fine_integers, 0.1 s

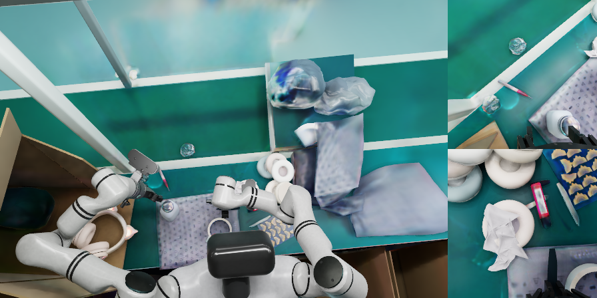R 251 6 63, 0 0 -100, -100 6 0, 10. L 305 251 202, 13 -11 -98, -64 -77 0, 60. Camera 59 18 1272, 33 -2 -94, -9 -100 -1
25080,622,6252,21482,-22907,-13,1001,30489,25120,20224,28837,-10506,2554,6013

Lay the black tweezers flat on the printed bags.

25530,2194,5848,21572,-22860,-24,0,30480,25140,20206,28843,-10499,2561,6008
